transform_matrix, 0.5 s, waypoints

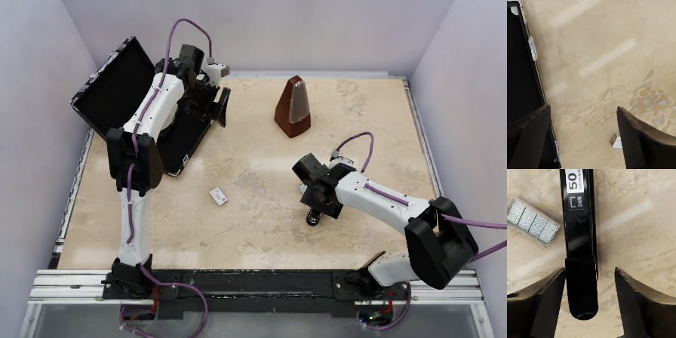R 215 -187 50, 36 -23 -91, -47 -88 4, 54. L 470 132 123, 25 -40 -88, -48 -84 24, 72. Camera -157 6 955, 48 0 -88, 0 -100 0
right matrix: 0.807 -0.472 0.355 0.215 -0.415 -0.881 -0.229 -0.187 0.421 0.037 -0.906 0.050; gripper: 0.054
left matrix: 0.838 -0.482 0.254 0.470 -0.365 -0.843 -0.396 0.132 0.405 0.239 -0.882 0.123; gripper: 0.072

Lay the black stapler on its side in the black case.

right matrix: 0.831 -0.443 0.336 0.218 -0.410 -0.897 -0.168 -0.179 0.376 0.002 -0.927 0.034; gripper: 0.055
